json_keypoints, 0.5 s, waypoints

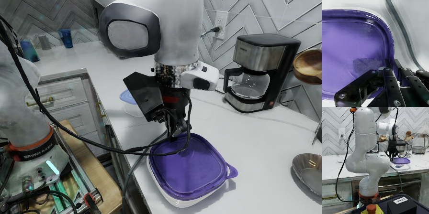R 286 -365 65, 1 2 -100, 30 95 2, 11. Camera 39 -600 398, 55 61 -57, 74 -67 -2
{"arm": {"points": [285.3, -367.8, 185.4, 281.7, -380.1, 65.1, 290.9, -350.4, 65.8]}}

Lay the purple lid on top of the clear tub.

{"arm": {"points": [276.9, -366.2, 189.3, 274.3, -375.2, 69.3, 279.9, -356.1, 69.4]}}
